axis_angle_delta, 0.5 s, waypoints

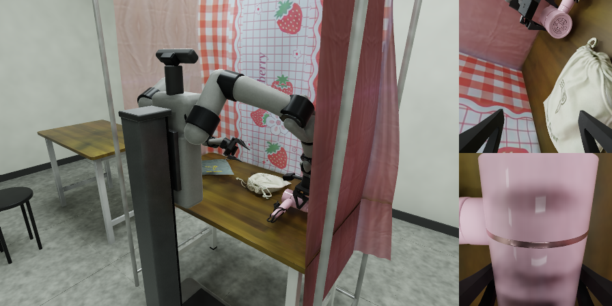R 355 -341 47, 1 15 -99, 100 -1 1, 66. L 409 11 167, 7 -94 -32, -46 25 -85, 67. Camera -639 -755 651, 73 60 -34, 64 -77 0

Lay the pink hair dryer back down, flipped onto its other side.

right position: 0.0 0.0 -1.0; rotation: 0.11 -0.90 0.42 0.6; gripper: 2.5
left position: 0.0 0.0 0.0; rotation: -0.94 0.27 -0.21 0.1; gripper: 6.8
